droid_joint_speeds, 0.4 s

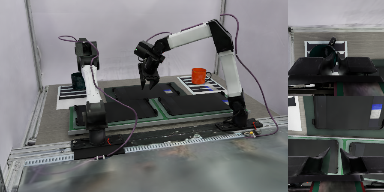R joints 57 108 87 -41 28 50, 286 40 114, 62 10 -78, 4 -99 -10, 37. L joints 2 147 135 -30 1 2, 651 321 79, 75 0 -66, -1 -100 -1, 8. Camera -914 343 565, 90 -22 -38, -24 -97 0

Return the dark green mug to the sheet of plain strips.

[0.00, 0.00, 0.00, 0.00, 0.00, 0.00, 0.57, 0.00, -0.01, -0.01, 0.01, 0.00, 0.00, 1.00]
